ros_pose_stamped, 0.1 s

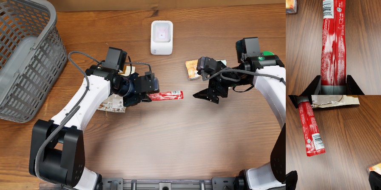R 328 -113 157, 11 72 -68, 96 -25 -10, 85. L 302 60 126, 1 -63 -78, -100 -6 3, 27. Camera 24 34 915, 34 5 -94, 0 -100 -5
right_pose: {position: {x: 0.3284, y: -0.1134, z: 0.1568}, orientation: {x: -0.739, y: -0.544, z: -0.283, w: 0.279}}
right_gripper: {position: 0.0851}
left_pose: {position: {x: 0.3016, y: 0.0603, z: 0.1263}, orientation: {x: 0.688, y: -0.645, z: 0.233, w: 0.238}}
left_gripper: {position: 0.0269}

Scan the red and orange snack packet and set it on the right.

right_pose: {position: {x: 0.3232, y: -0.0929, z: 0.1730}, orientation: {x: -0.672, y: -0.601, z: -0.307, w: 0.305}}
right_gripper: {position: 0.0863}
left_pose: {position: {x: 0.3035, y: 0.0565, z: 0.1344}, orientation: {x: 0.677, y: -0.645, z: 0.246, w: 0.254}}
left_gripper: {position: 0.0212}
